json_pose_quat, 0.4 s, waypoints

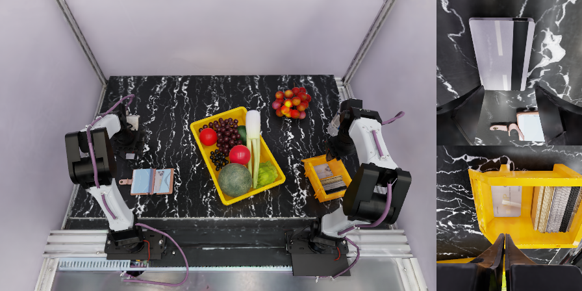R 265 -372 122, 6 -24 -97, -97 -25 0, 0. L 335 372 16, 16 0 -99, -4 -100 0, 64. Camera -172 14 963, 50 1 -86, 0 -100 -1
{"right": {"position": [0.265, -0.372, 0.122], "rotation": [0.075, 0.783, -0.610, 0.097], "gripper": 0.000}, "left": {"position": [0.335, 0.372, 0.016], "rotation": [0.000, 0.996, -0.020, 0.081], "gripper": 0.064}}

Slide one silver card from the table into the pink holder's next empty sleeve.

{"left": {"position": [0.337, 0.373, 0.026], "rotation": [0.002, 0.996, -0.020, 0.084], "gripper": 0.065}}
